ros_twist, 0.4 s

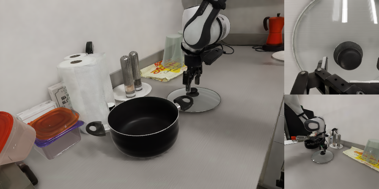R 593 -131 61, 1 0 -100, 1 100 0, 83. Camera 249 595 442, 60 -67 -44, -78 -62 -12

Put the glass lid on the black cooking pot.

twist: {linear: {x: 0.001, y: -0.001, z: -0.022}, angular: {x: 0.00, y: 0.00, z: 0.00}}
gripper: {position: 0.083}
